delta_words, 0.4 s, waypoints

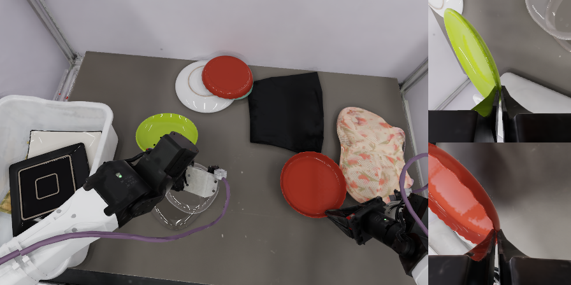R 303 705 125, -30 77 56, 36 64 -68, 4. L -120 593 233, 9 82 57, -17 58 -80, 4. Camera 770, 0 91 41, 100 -1 0

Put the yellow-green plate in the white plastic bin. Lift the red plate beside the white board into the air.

R right 0 close 4 L left 145 up 69 near 73 tipnear 9 ccw 21 close 4
